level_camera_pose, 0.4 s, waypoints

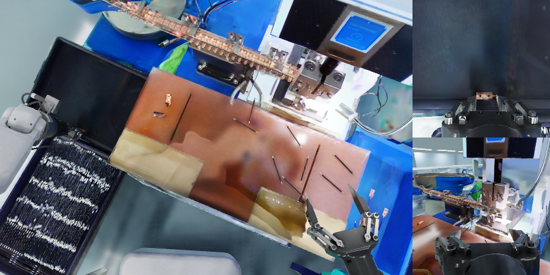R 245 607 59, -20 26 94, 98 -2 21, 88. L -452 1035 316, 10 97 23, 90 1 -44, 36. Camera 771, 0 96 27, 100 0 0
R561652265480526594598498521088 L387759329510597523590501456036

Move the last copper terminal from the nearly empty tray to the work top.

L389743330511597522590500456031
